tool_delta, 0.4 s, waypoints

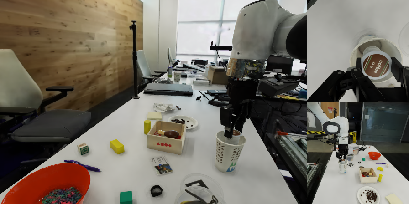R 246 251 442, 0 100 -1, -82 0 -57, 50. Camera 384, 0 33 94, 100 -1 0

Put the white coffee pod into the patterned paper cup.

R499502500500500500498
